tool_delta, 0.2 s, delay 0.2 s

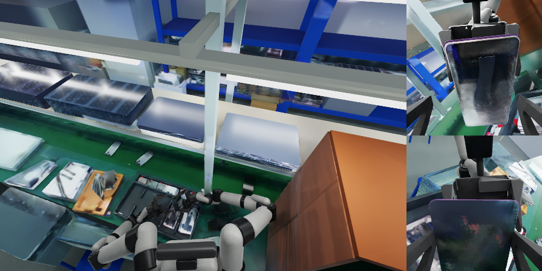R -154 1051 408, -93 34 -17, -34 -54 77, 75. L -199 1070 417, 95 -21 23, 31 61 -73, 88. Camera 1264, 0 74 67, 100 0 0

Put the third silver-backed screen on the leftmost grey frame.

R495481481513471514488 L504496492499499500502
